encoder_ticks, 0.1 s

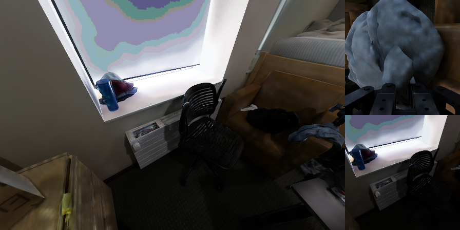R joints -238 -33 72 -80 -83 -84, 425 -367 -67, -30 71 -64, 25 -59 -77, 9. Camera 119 874 488, 74 -15 -65, -18 -98 2
-659,1676,2872,1140,1106,1090,9

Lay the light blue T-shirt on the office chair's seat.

-657,1658,2884,1135,1104,1094,0
